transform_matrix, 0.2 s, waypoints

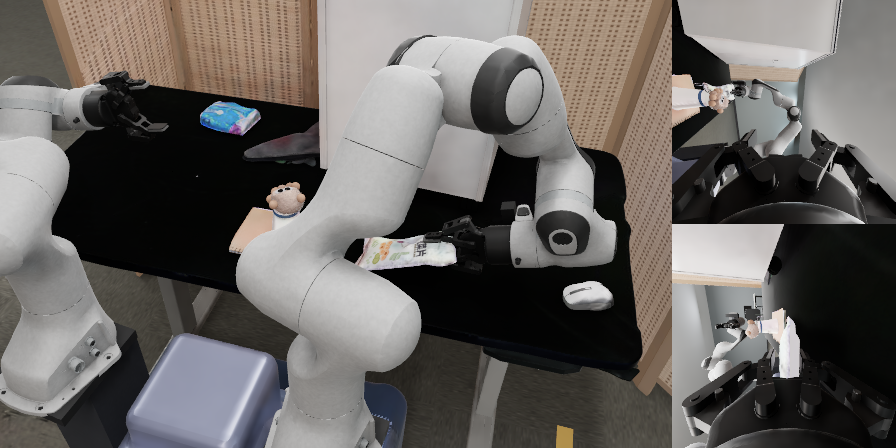R 431 -304 76, -6 94 -32, 2 -32 -95, 36. L 372 272 300, 1 -97 24, 0 24 97, 85. Camera -483 -463 936, 69 28 -66, 38 -93 0
right matrix: 0.998 0.017 -0.059 0.431 0.061 -0.323 0.944 -0.304 -0.003 -0.946 -0.324 0.076; gripper: 0.036
left matrix: 1.000 -0.003 0.013 0.372 0.014 0.241 -0.971 0.272 0.000 0.971 0.241 0.300; gripper: 0.085

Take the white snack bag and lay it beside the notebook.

right matrix: 0.998 0.030 -0.053 0.429 0.061 -0.481 0.875 -0.307 0.001 -0.876 -0.482 0.057; gripper: 0.054
